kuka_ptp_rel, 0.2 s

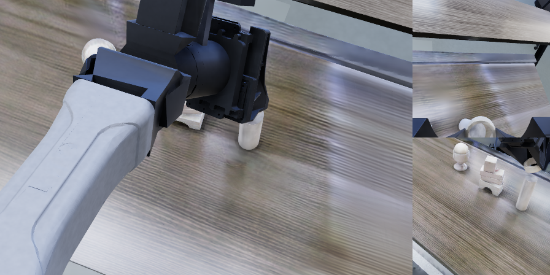R joints 2 82 55 -21 25 -5, 351 -63 128, 62 -40 -68, -18 -91 37, 38. Camera 61 -123 741, 34 13 -93, 36 -93 0

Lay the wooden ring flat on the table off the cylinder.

PTP_REL {A1 0.17, A2 0.54, A3 0.37, A4 -0.50, A5 0.47, A6 0.37}
GRIP(27.7)
